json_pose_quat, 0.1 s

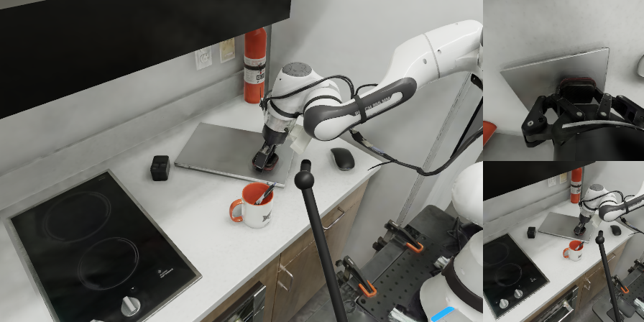R 600 26 23, 18 8 -98, -39 92 1, 75. Camera 46 581 741, 57 -47 -67, -64 -77 0
{"arm": {"position": [0.600, 0.026, 0.023], "rotation": [0.098, -0.198, 0.975, 0.023], "gripper": 0.075}}

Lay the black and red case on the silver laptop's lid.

{"arm": {"position": [0.601, 0.026, 0.023], "rotation": [0.099, -0.194, 0.976, 0.022], "gripper": 0.035}}
